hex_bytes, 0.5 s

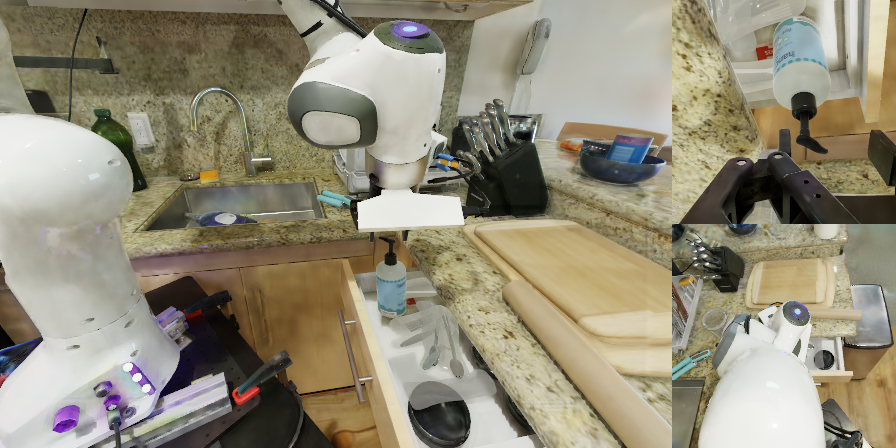R 102 271 470, 8 90 42, -100 7 5, 60. Camera 368, 0 46 89, 100 0 0

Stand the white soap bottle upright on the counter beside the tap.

7FC7FD80180A7FE7FD50C
